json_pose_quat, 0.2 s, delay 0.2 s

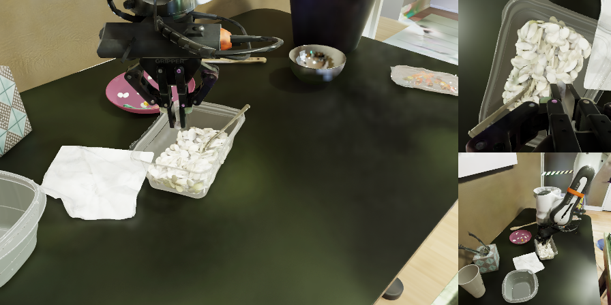R 505 46 99, 1 -2 -100, 68 74 -1, 13. Camera 67 311 435, 60 -50 -62, -65 -76 -1
{"arm": {"position": [0.505, 0.046, 0.099], "rotation": [0.010, 0.362, 0.932, -0.008], "gripper": 0.013}}

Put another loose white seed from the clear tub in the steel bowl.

{"arm": {"position": [0.510, -0.015, 0.118], "rotation": [0.025, 0.355, 0.935, -0.010], "gripper": 0.000}}
